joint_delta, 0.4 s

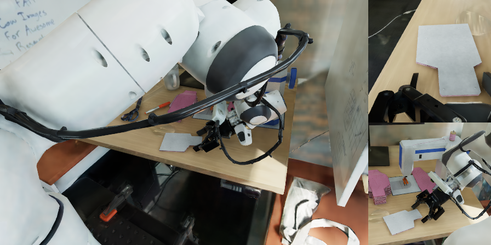R joints -31 65 23 -88 24 111 38, 536 70 12, -34 77 -53, 93 38 -4, 88. Camera -14 -303 610, 64 48 -60, 53 -84 -11

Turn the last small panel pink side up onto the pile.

R495521508528515485478500
